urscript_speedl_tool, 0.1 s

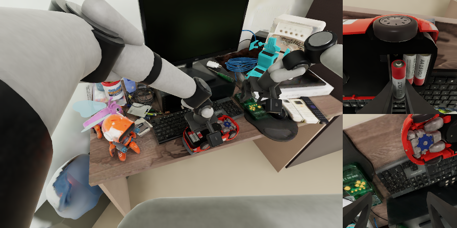R 293 427 485, -18 96 20, -98 -18 -3, 69. L 91 513 416, -7 98 20, -92 1 -40, 13. Base. Camera 586, -1 71 70, 100 1 0

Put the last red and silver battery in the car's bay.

speedl(in_tool([0.000, 0.000, 0.000, 0.00, 0.00, 0.00]), a=5) # right
rq_move(56) # right
speedl(in_tool([-0.007, -0.004, -0.001, 0.02, -0.02, -0.02]), a=5) # left
rq_move(176) # left
set_base([0.000, 0.000, 0.00])
